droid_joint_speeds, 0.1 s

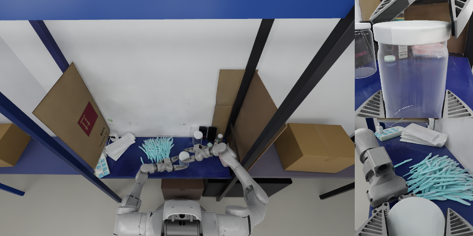R joints -26 -47 -34 -97 20 -24 59, 513 -26 161, 14 79 -60, 98 -18 0, 86. L joints 37 17 19 -51 -8 -23 -61, 510 -24 53, 32 -91 -25, -94 -33 1, 88. Camera -74 7 1358, 63 2 -77, 2 -100 -1

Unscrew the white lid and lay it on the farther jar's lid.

[-0.52, -0.09, 0.36, -0.64, 0.22, -0.50, -0.70, 0.37, -0.01, 0.00, 0.01, 0.00, 0.00, 0.00, 0.00, 0.35]
